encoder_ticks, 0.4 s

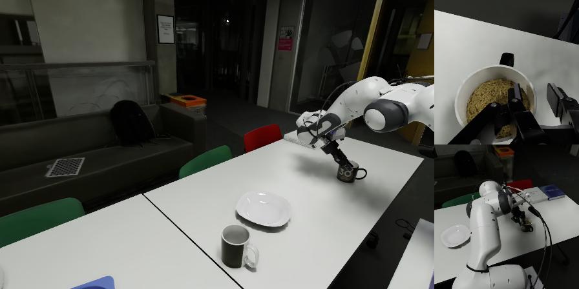R joints -11 59 -22 -70 -17 90 -43, 467 -382 87, -75 -25 -62, -34 94 3, 34. Camera 148 823 629, 67 -64 -39, -68 -73 3
1926,2724,1801,1252,1854,3068,1554,34

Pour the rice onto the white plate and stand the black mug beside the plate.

1921,2731,1801,1273,1866,3057,1575,34
